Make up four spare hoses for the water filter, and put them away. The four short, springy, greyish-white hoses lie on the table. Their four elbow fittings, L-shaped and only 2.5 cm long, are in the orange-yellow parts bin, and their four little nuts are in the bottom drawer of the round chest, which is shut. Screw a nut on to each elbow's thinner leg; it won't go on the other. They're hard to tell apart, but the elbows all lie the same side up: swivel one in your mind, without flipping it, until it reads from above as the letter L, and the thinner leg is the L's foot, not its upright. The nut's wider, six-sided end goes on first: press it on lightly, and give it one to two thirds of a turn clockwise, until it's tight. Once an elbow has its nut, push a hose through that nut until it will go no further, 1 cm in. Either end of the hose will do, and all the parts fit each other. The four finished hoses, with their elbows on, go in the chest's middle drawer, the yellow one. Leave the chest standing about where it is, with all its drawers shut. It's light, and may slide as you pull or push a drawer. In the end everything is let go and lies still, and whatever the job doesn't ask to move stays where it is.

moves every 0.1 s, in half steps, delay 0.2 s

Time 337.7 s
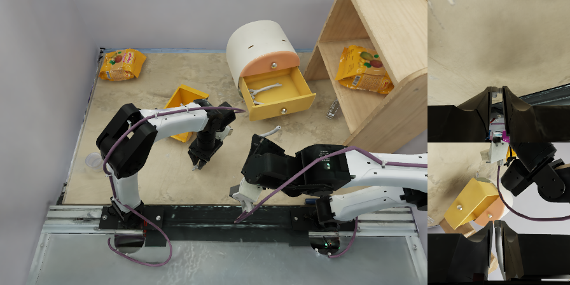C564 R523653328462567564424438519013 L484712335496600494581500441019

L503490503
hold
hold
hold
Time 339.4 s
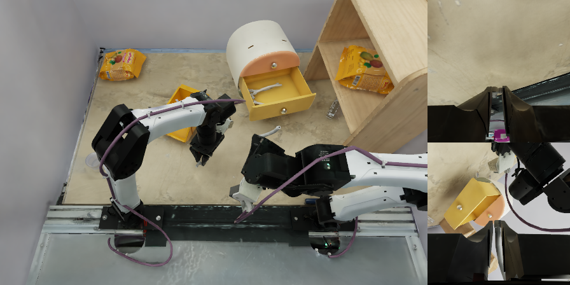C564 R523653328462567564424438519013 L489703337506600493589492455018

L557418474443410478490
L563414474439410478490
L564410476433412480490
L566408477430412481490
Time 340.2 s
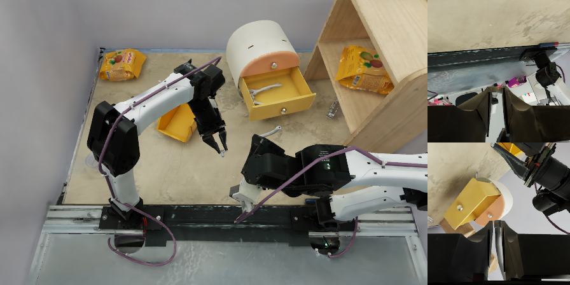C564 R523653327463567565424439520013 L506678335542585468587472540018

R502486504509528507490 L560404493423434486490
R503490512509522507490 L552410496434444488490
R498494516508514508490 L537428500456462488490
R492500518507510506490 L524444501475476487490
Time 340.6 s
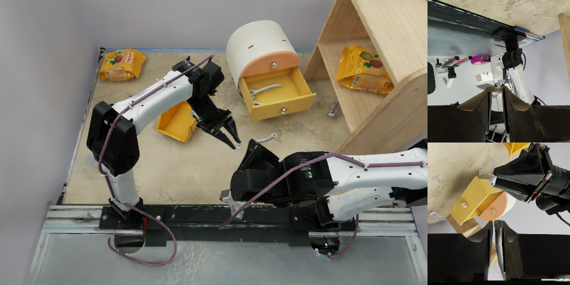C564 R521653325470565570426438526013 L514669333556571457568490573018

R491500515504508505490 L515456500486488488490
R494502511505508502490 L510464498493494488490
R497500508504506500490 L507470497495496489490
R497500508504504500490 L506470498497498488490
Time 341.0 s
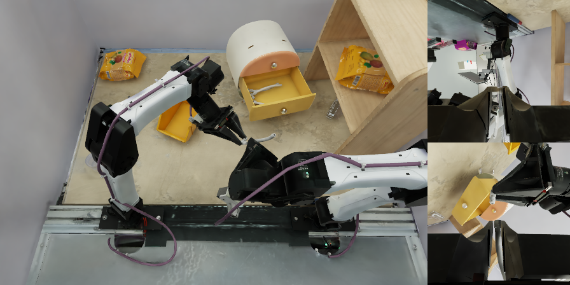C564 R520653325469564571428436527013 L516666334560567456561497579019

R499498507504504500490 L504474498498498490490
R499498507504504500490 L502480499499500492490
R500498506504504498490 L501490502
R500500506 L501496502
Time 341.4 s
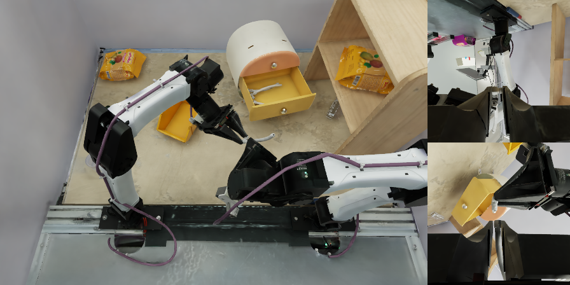C564 R520653326469563571429435527013 L517662333564563456560496580019

R502500504
L500502504
L500502504
L499502503
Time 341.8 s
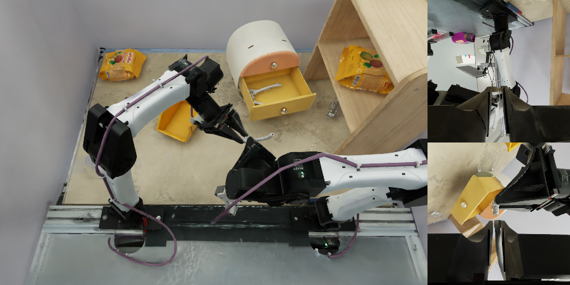C564 R520653326471563572428436527013 L517662333564562455560496580019

L498504501
L500506500
L498504501
L500504500
L500506500
R500502500 L500506500
R500506500 L500504500
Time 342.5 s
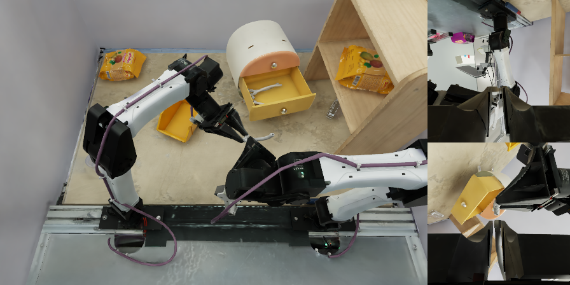C564 R520653326471563572429435527013 L517661333565562456559495580019

R500508500 L500504500
R498510501 L500504500
R496510502 L500504500
R494508502 L500504500
R494508502 L500504500
R496506502 L500504500
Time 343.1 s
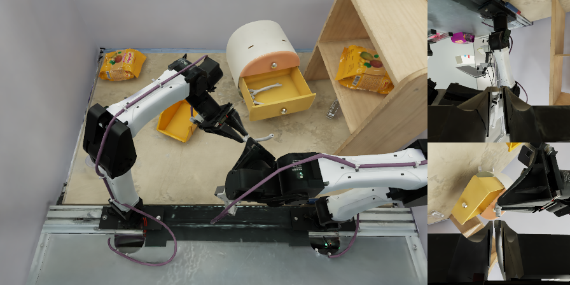C564 R520654327471563572429436527013 L517661333565562456559495580019

R496504502 L500504500
R498504501 L500504500
L500504500
L500504500
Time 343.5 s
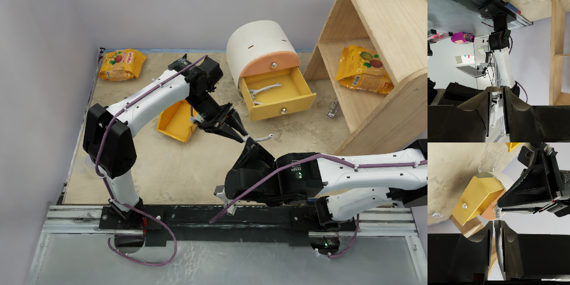C564 R520655327471562573429435528013 L517661333565562456559495580019

L500504500
L500504500
L500504500
hold
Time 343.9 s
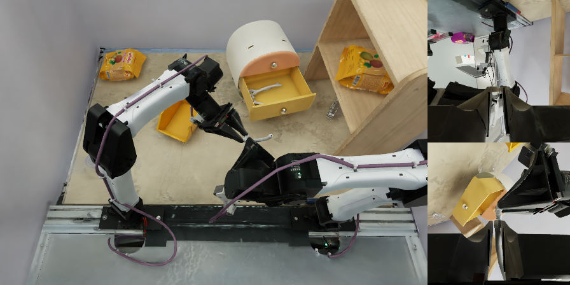C564 R519655327471562573429435528013 L517661333565562456559495580019

hold
hold
hold
R500500500
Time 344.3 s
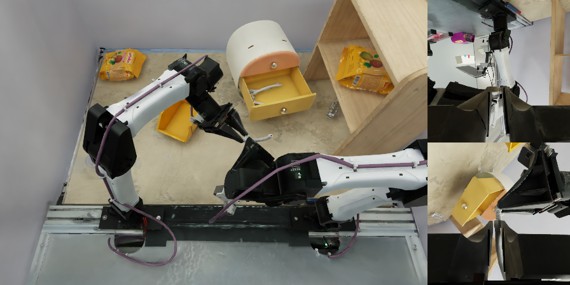C564 R519655327471562573429435527013 L517662333564562456559496580019

R498500501
R498502501
R496502502
R494504502
R494506502
R494508500
R492510501
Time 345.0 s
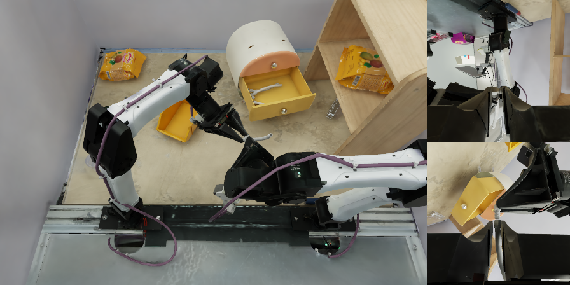C564 R519655328471562573429435527013 L517662333564562456559496580019

R492510501
R490512502
R492510501 L499496498
R491508499 L501494497
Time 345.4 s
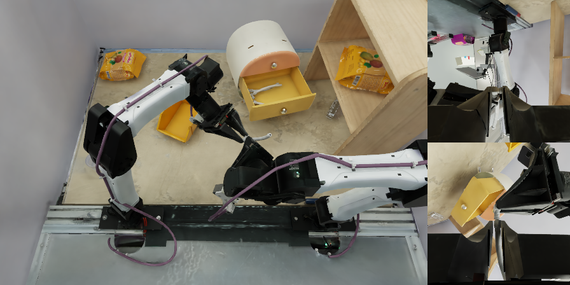C564 R519656328471562573429435527013 L517662334564564456559496580019

R493508499 L501494497
R493508499 L501494497
R493508499 L501494497
R493508499 L501494497
R493508499 L500494496
R493508499 L500494496
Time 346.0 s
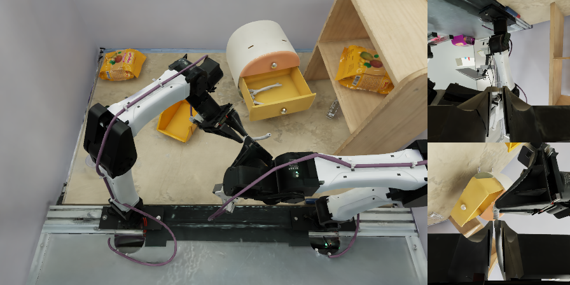C564 R519656328471562573429435527013 L517663334563564457559496580019

R495508498 L502494495
R495506498 L502494495
R497506497 L500494496
L501494497
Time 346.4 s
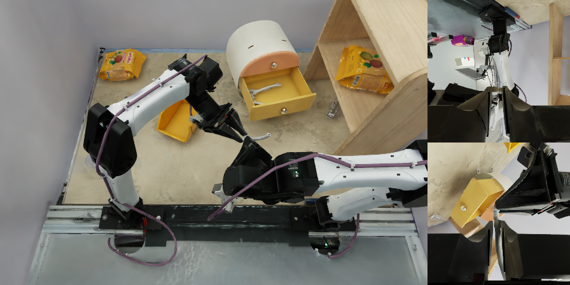C564 R518657328471562572429435527013 L516663335564564457559495581019

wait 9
R503498501499504503490
R501496502497508503490
R501496502492514508490
R501496502488520512490
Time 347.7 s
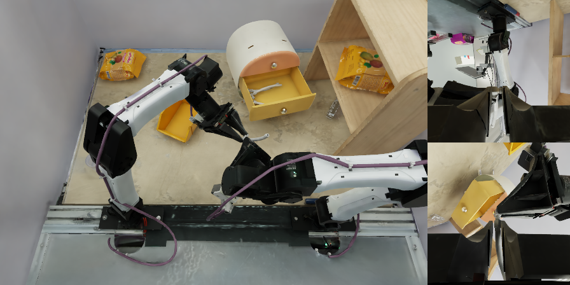C564 R518657328471563572429435528013 L517662334565563456559495581019

R498496501483524516490
R498496501481528521490
R498496501477530523490
R498496501478532524490
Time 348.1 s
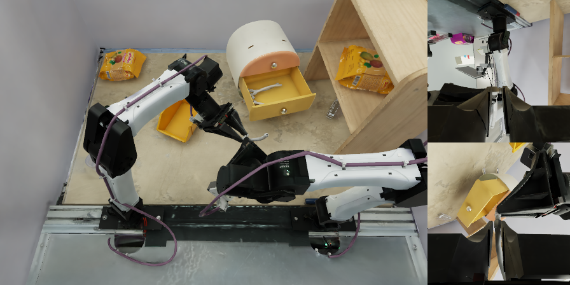C564 R518657328476566572434435538013 L517662334565563456559495581019

R498496501476532525490
R500496500476532525490
R498496501476532525490
R498496501478532524490
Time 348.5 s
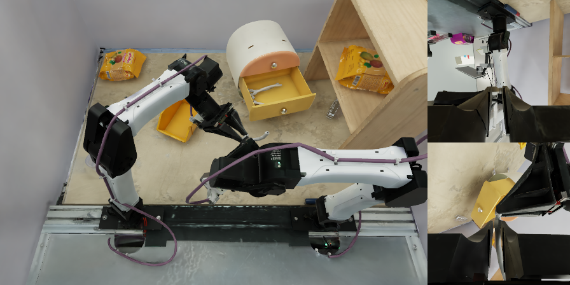C564 R517657329481571568446434553013 L517662334565563456559495581019

R500496500478532524490
R500496500478532524490
R500496500478532524490
R500496500477532523490
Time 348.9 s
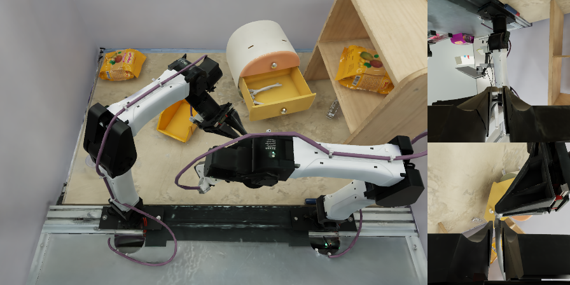C564 R517657329484575564460436566013 L517662334565563456559495581019

R500496500477532523490
R500496500477532523490
R500496500477532523490
R500496500477532523490
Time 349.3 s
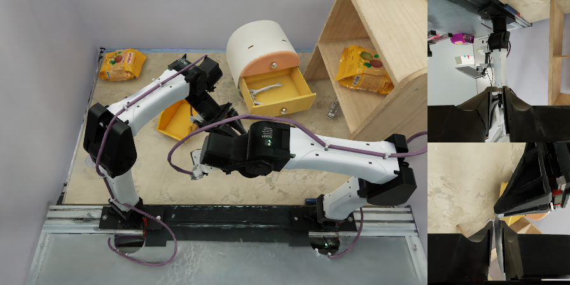C564 R517656329486580558477440577013 L517662334565563456559495581019

R499496498480530519490
R501496497483526518490
R501496497488518514490
R501496497491510510490
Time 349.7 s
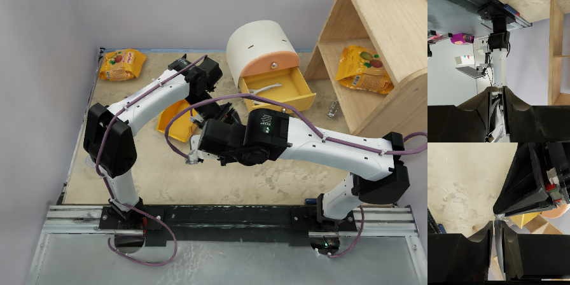C564 R517656330488584553492446584013 L517662334565563456559495581019

R501496497494506507490
R501496497496504506490
R501496497495504504490
R501496497495504504490
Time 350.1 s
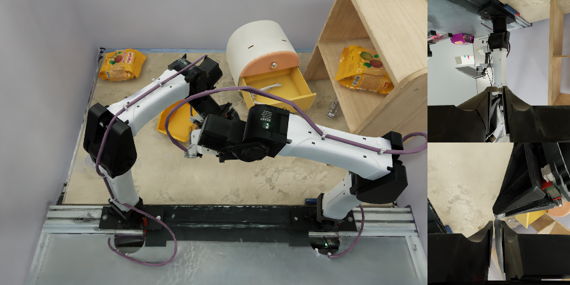C564 R517656330487585552496448585013 L517662334565563456559495581019

R501496497497502503490
R501496497
R501498497
R501498497
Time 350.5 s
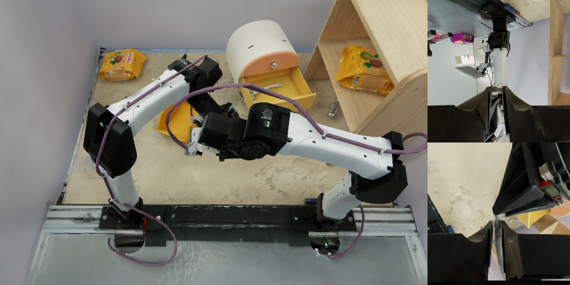C564 R517656330487585551499449586013 L517662334565562456559496581019

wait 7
R502498499497504503490
R502498499495508504490
R502498499490514508490
R500498500486518512490
R499500503482524514490
R497502503482526514490 L498504501
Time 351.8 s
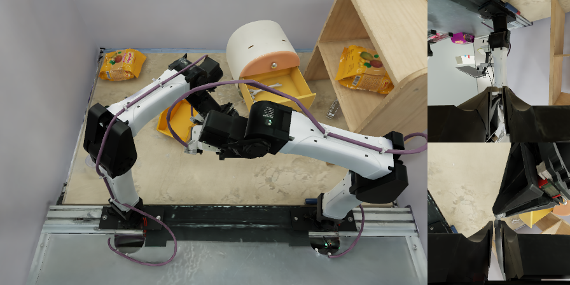C564 R517655329486586548504452588013 L517661334565562456560495580019

R497504503482528514490 L498506501
R497506503481528512490 L498508501
R498506505479530513490 L498508501
R497504503479530513490 L498508501
